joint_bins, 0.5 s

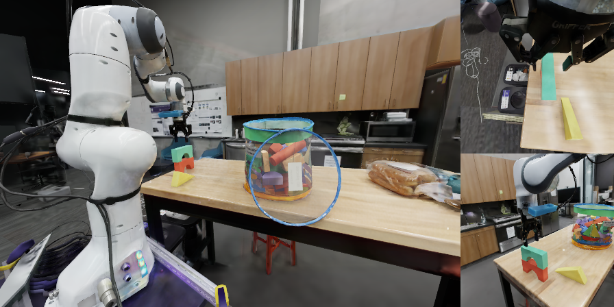R joints 13 6 21 -110 -3 117 22, 492 319 184, 0 0 -100, 24 -97 0, 69. Camera -163 -468 308, 81 55 -21, 55 -83 -4

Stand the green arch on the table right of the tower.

129 138 127 116 123 149 132 199
